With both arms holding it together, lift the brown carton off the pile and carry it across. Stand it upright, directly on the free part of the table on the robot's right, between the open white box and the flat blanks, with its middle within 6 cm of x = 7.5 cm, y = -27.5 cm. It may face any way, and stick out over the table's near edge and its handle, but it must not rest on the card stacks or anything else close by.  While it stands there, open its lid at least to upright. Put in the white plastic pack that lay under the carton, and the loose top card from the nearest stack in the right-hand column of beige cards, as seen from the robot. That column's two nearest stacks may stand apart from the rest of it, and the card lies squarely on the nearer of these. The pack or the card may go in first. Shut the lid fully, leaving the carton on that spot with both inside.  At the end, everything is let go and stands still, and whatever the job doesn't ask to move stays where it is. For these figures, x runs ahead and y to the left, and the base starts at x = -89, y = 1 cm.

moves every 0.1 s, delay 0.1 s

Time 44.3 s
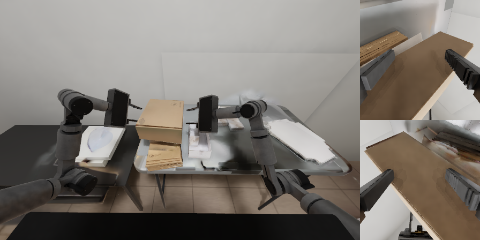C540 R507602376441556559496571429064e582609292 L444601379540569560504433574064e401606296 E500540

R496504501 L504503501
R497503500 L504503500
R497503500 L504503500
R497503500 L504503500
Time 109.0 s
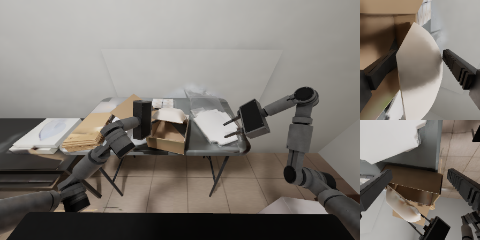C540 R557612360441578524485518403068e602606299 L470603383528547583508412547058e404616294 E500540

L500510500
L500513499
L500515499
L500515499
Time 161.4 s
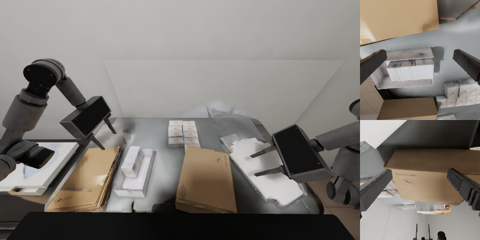C540 R572613313450585516478505403068e631611288 L422611341515599500513498599084e374581308 E500540

hold
hold
hold
hold
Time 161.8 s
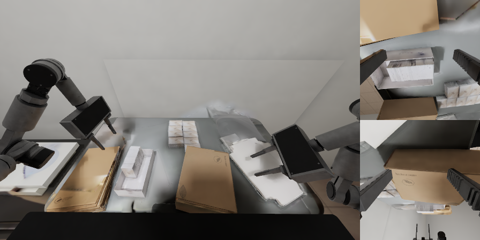C540 R572613313450585516478505403068e631611288 L422611341515599500513498599084e374581308 E500540

done
